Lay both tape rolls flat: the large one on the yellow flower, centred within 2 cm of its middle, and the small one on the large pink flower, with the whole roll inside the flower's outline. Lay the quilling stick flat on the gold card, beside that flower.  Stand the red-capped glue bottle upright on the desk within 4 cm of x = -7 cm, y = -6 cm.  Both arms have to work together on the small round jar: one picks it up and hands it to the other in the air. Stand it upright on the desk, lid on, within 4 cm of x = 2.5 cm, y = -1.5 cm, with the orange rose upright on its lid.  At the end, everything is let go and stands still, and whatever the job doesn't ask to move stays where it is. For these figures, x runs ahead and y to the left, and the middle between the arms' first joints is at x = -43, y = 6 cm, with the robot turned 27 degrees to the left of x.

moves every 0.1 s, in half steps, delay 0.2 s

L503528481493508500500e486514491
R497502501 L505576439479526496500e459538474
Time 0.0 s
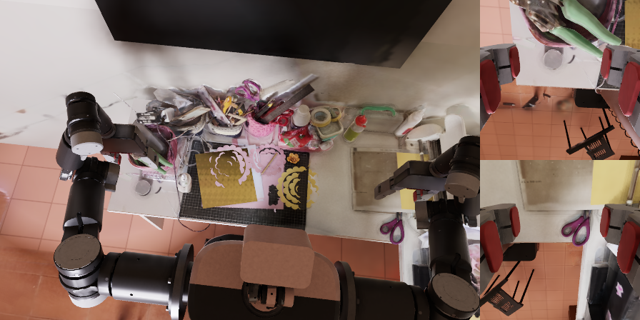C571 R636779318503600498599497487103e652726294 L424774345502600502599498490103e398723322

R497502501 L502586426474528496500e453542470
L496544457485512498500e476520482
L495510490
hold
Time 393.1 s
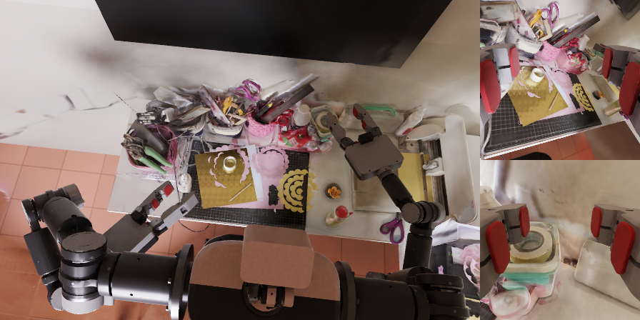C571 R598776391471531590595498531086e630774247 L463766319564524573571445456106e373735298

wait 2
R500508504
R499514509
R499516509
R498516506
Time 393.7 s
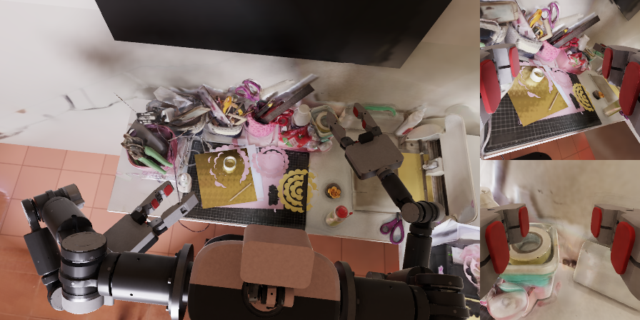C571 R598777392471531591595498531085e630774247 L463766319564524573571445456106e373735298

R500516504
R501514503
R499512502
R499512502
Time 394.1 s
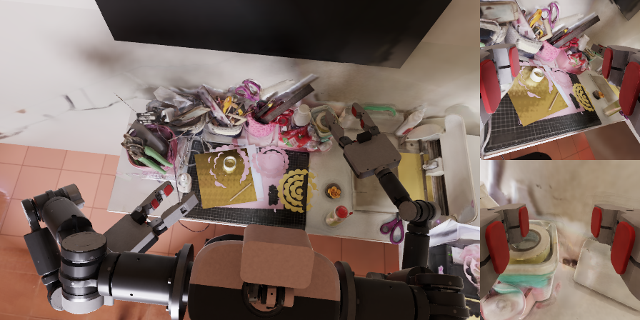C571 R598780394471531591595498531085e630774247 L463766319564524573571445456106e373735298

R498510503
R499510502
R498508503
R500506504
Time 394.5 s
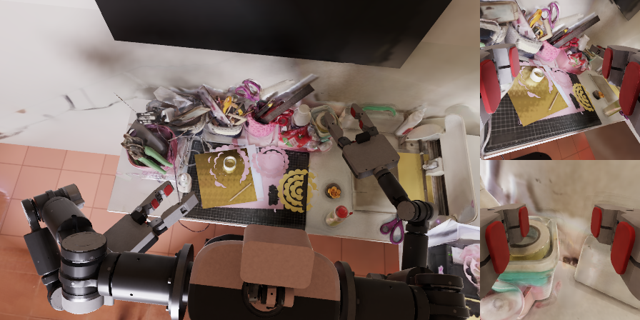C571 R598782394471531591595498531085e630774247 L463766319564524573571445456106e373735298

R501504503
R500502504e489502502
R497500505e488502504
R497498505
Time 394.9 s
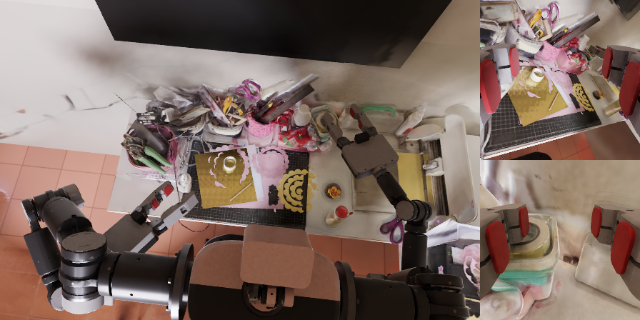C571 R598783395471531591595497531085e630774247 L463766319564524573571445456106e373735298

R500500504
hold
R498500503
R498500503
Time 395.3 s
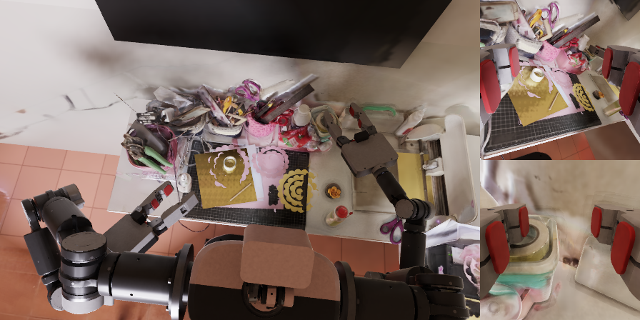C571 R597783396471531591595497531085e629774248 L463766319564524573571445456106e373735298

R500500504
R500500504
R498500503
R498500503
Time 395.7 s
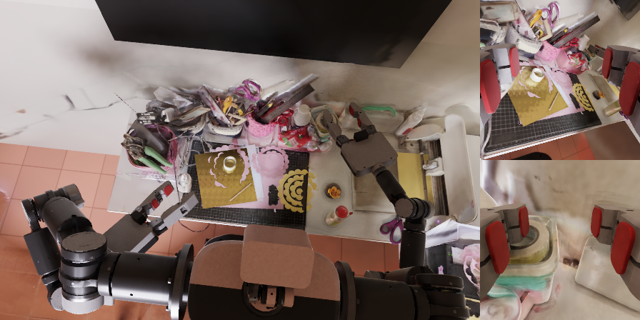C571 R597783396471531590595497531085e629774248 L463766319564524573571445456106e373735298

R498500503
R498500506
R498500506
hold
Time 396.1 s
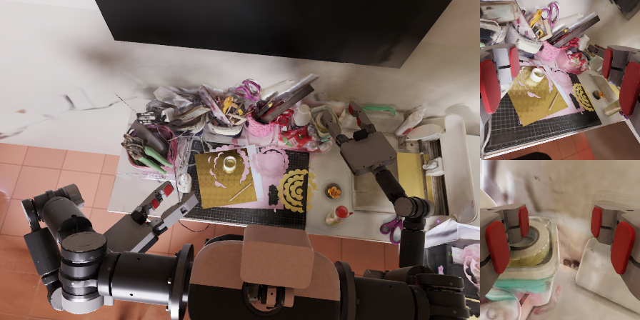C571 R597783397471531591595497531085e628774249 L463766319564524573571445456106e373735298

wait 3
R499500502
R497502505
R497502508
R498500506
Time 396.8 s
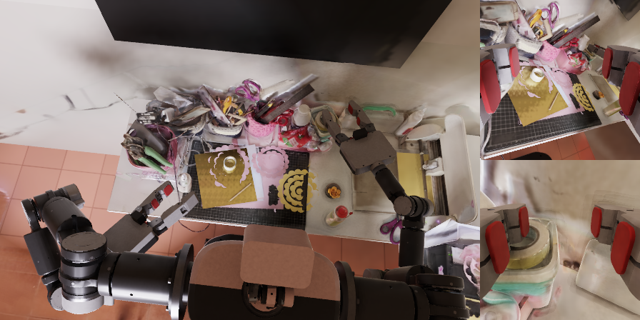C571 R596783398471531591595498531085e628773250 L463766319564524573571445456106e373735298

R498498506
R497500505
R498500503
R500500504
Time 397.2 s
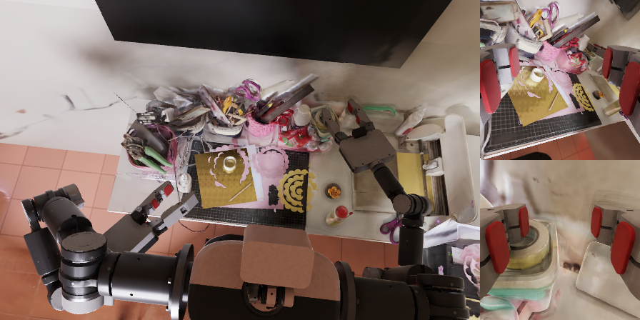C571 R596783399471531591595498531085e628773251 L463766319564524573571445456106e373735298

R500498504
R498500503
R498500503
R498500506
